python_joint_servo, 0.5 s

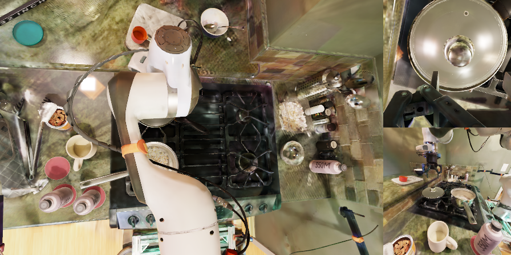R joints 43 27 -39 -77 18 98 -103, 654 171 227, -1 0 -100, -95 -32 1, 80. Camera 444 216 929, 13 -23 -96, -1 -97 23
arm.servo_j([0.759, 0.466, -0.673, -1.349, 0.306, 1.714, -1.805])
arm.gripper.move(0.080)

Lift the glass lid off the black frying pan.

arm.servo_j([0.778, 0.482, -0.670, -1.454, 0.324, 1.827, -1.820])
